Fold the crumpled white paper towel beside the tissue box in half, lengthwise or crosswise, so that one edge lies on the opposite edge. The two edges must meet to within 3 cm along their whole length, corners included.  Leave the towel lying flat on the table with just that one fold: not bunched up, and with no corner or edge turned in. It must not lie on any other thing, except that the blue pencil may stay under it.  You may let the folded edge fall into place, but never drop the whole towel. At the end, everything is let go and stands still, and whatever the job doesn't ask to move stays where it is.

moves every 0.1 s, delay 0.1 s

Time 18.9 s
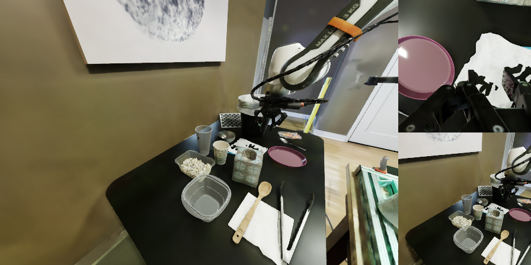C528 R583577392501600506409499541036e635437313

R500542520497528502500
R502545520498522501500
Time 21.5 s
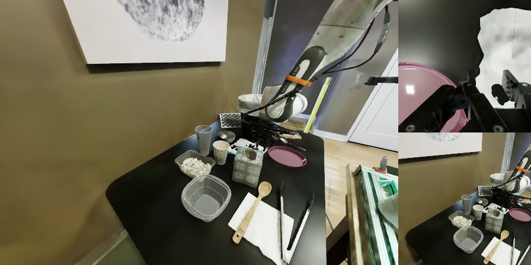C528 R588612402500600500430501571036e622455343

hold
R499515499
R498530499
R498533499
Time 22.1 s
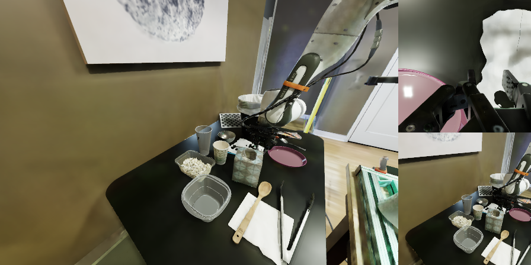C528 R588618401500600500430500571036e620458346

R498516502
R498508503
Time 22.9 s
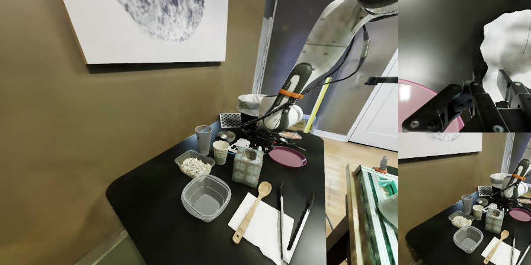C528 R588624402500600500430500571013e618463349

R501500499500499500487
R501500499500499500491
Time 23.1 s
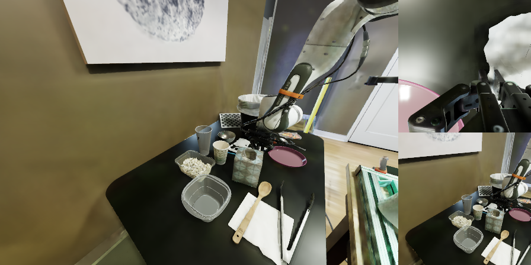C528 R588624402500600500430500571009e618463349

R501500499500499500491
R501500499500499500491
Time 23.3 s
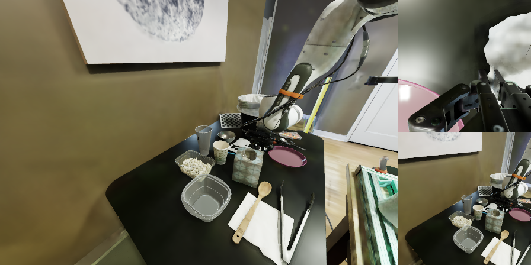C528 R588624402500600500430500571009e618463349

hold
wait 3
R502488498496500496491
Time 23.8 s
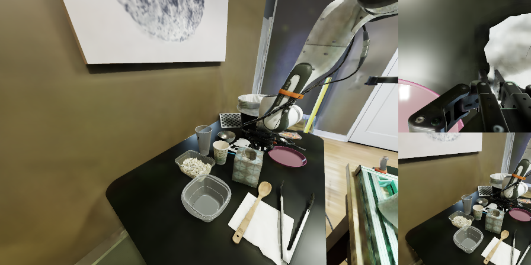C528 R588624402500600500429500571009e618463349

R503477497492500492491
R510468491489500489491
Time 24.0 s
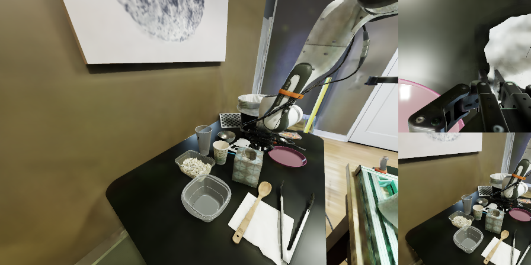C528 R588624401502600498429503571009e617462349

R514460487489500489491
R516464484492501491491
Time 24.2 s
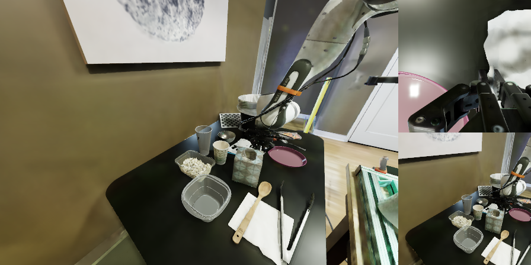C528 R589621400507599493429510570009e617460347

R517472484495501494491
R516480485497501496491
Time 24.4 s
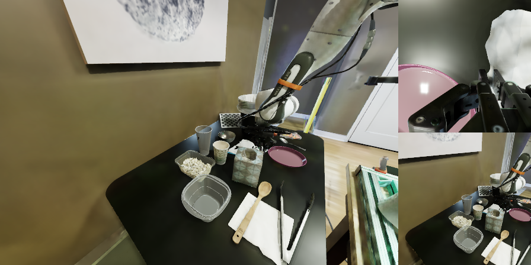C528 R591616398510599489429515569009e618458345

R515486485498501496491
R514488486498501497491
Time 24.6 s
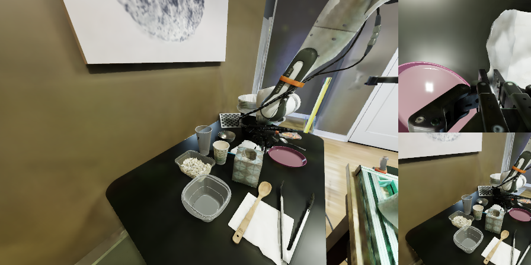C528 R593614397511599488430517569009e619456343

R512488487498501497491
R511488489498501497491
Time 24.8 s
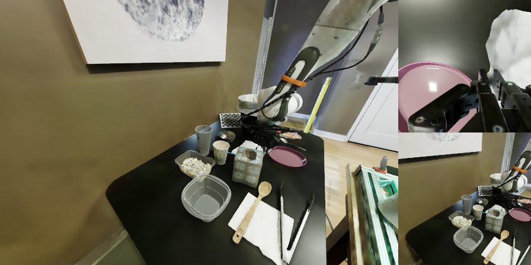C528 R594614395512598487430518569009e619455342

R511487489498501497491
R509488491499500497491
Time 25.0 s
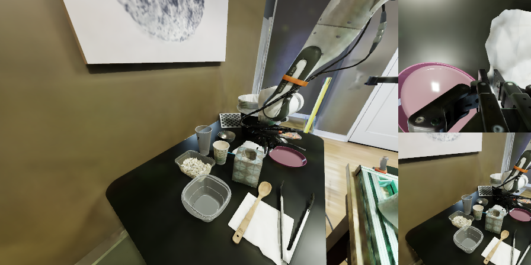C528 R595613394513598486430519569009e620455342

R507489493
R506489495
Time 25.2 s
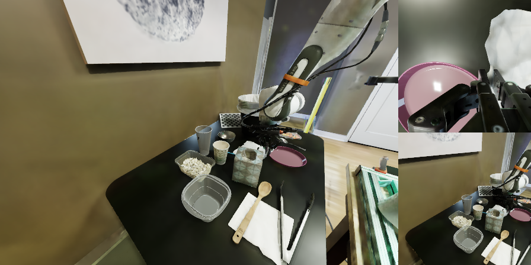C528 R596613393513598486430519569009e620454341

R505490496
R504491497
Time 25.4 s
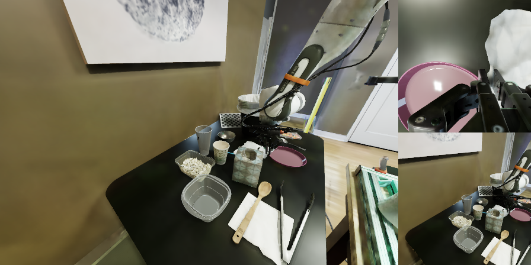C528 R596613393514598486430520569009e620454341

R504492497
R502494498
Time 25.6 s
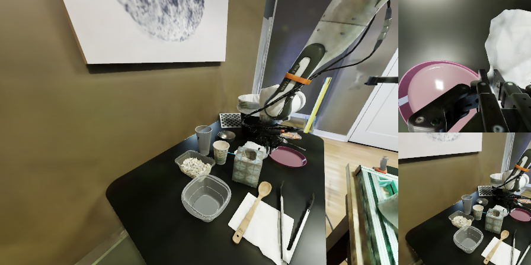C528 R597612393514598485430520568009e621453340

R501497498
hold
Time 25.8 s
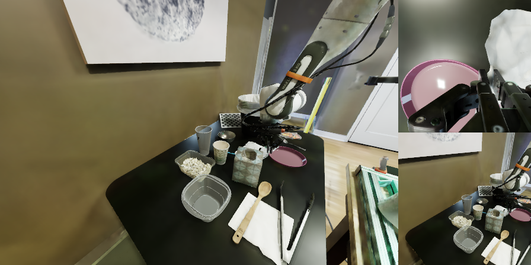C528 R597610392515598485430521569009e621452339

hold
hold
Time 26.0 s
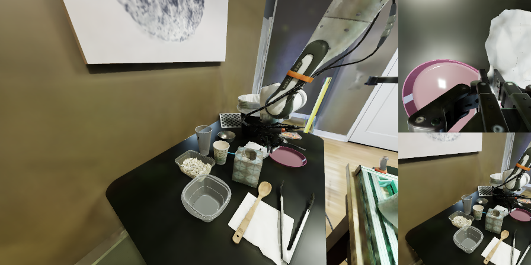C528 R597610392515598485431521569009e621452339

R500502501
R499502502
R499502501
R499502501
R499502501
R499502501
R499502501
R499502501
R499502502
R499502502
R499501502
R499501502
R499501502
R499501502
hold
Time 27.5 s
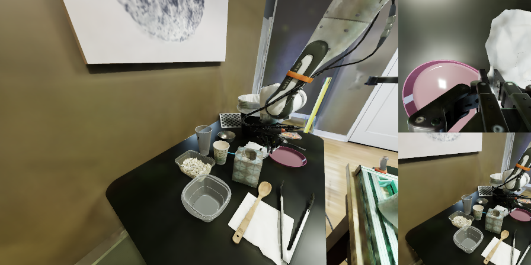C528 R597610392515598485431521569009e621452339

hold
hold
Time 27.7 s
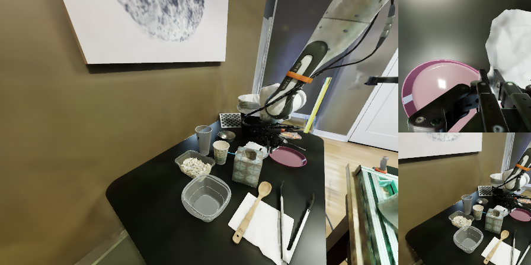C528 R597610392515598485431521569009e621452339

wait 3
R498488502498500499491
R495477505497500498491
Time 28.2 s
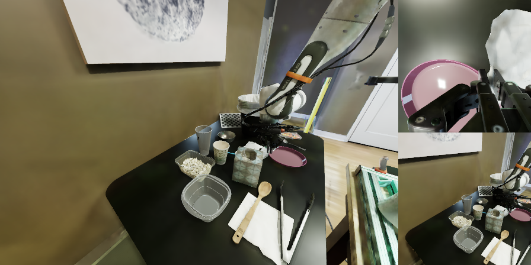C528 R597610392515598485431521569009e621453339

R487469513495500496491
R479463519494500494491
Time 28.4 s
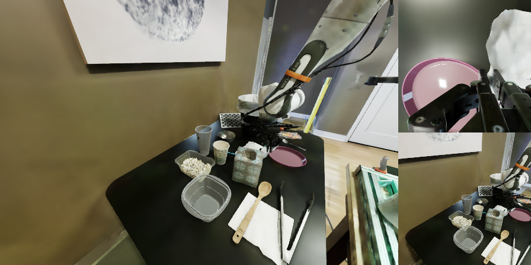C528 R597609393517597484431523569009e621453339

R471467525492500493491
R466475528491501492491
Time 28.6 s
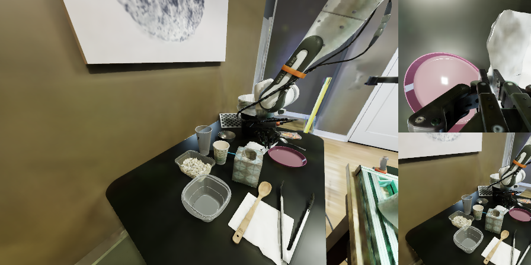C528 R594604397520596481432527568009e620452339

R472487522493501494491
R471501524492502493491
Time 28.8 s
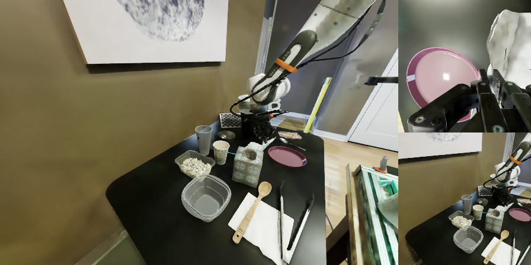C528 R590598401523595479432531567009e619454339

R469510525491502493491
R473511522492502494491
